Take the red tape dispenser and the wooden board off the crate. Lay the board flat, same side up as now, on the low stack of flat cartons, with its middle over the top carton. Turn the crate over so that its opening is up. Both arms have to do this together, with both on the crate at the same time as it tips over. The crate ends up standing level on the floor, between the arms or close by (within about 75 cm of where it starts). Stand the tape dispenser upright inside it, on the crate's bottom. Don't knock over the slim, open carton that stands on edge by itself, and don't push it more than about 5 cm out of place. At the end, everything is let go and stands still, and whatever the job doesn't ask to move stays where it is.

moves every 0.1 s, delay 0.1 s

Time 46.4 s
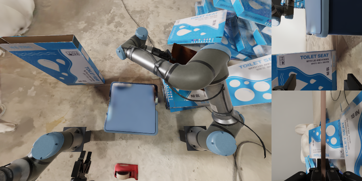C571 R570649358595515473486599505008 L430658214505528596498596472088

hold
R516525508500505500493
R555583524500518502493
R595635531500529503493
R573601520500522502493
R552569507500514501493
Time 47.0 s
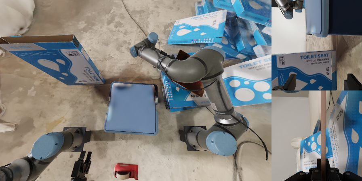C571 R595684367584517448486599509008 L430658214505528596498596472088

R518525501500505501492
R515520501500504501492
hold
hold
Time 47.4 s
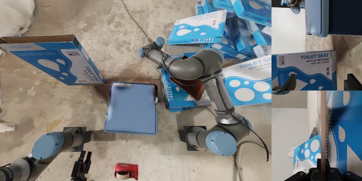C571 R600691367582517445486598510008 L430658214505528596498596472088

hold
R499505501
R499510501
R499515501
R500515500
R499513500502500502514
